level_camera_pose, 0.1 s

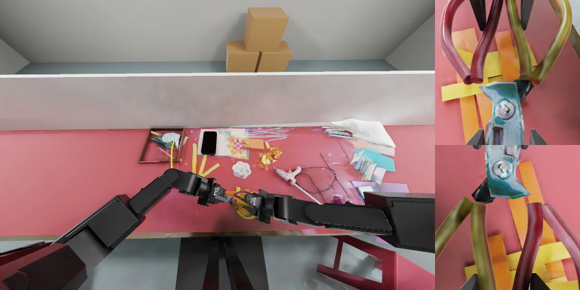R 118 556 35, -59 80 15, 25 1 97, 29. L 20 553 58, 74 64 -21, -26 0 -96, 27. Base. Camera 665, 0 87 49, 100 0 0
R530639259441580515525501597029 L505638265574564479474500404027 B500500500

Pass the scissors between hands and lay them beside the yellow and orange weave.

R530639259441580515525501597005 L505638265574564480474500404000
